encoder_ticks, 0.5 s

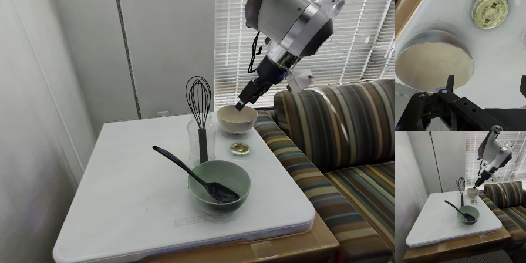R joints 19 41 -26 -107 83 155 -80, 699 -69 148, 47 17 -87, -15 98 11, 82. Camera 311 470 448, 65 -56 -51, -67 -74 -4
2262,2515,1756,828,2992,3808,1137,82

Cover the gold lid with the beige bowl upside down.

2123,2565,1798,924,3157,3706,889,82
